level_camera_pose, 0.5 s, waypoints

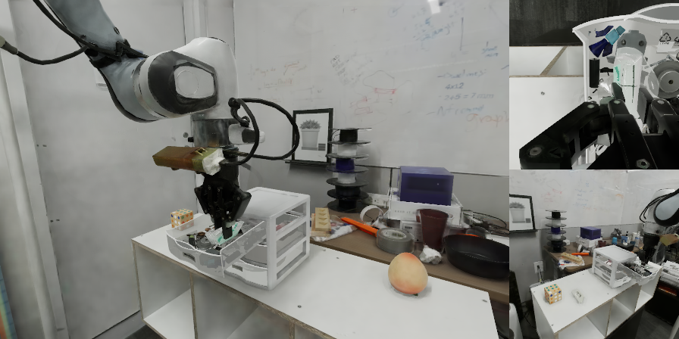R -69 207 470, 0 100 0, -79 0 61, 18. Camera 366, -1 18 98, 100 3 0
R483552368500600500421500561018

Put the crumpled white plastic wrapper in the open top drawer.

R482554367500600500420500561000
